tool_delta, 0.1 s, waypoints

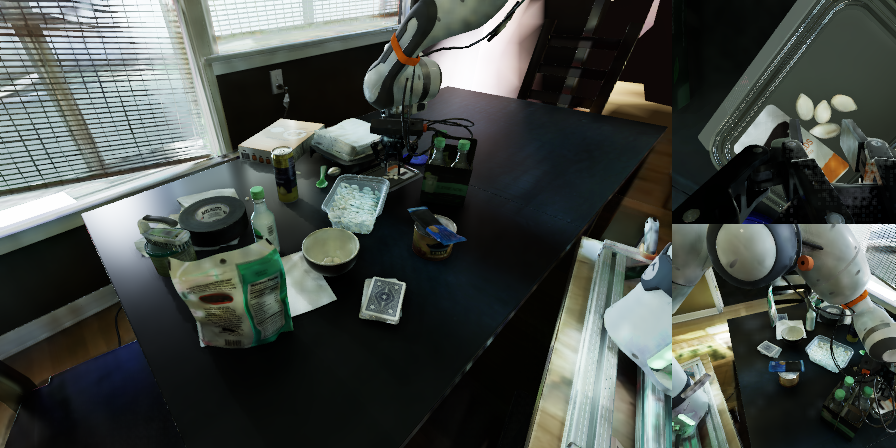R 155 460 897, 1 100 -2, -98 1 21, 34. Camera 480, -2 59 81, 100 4 0

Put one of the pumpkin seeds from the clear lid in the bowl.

R495505504499499500501
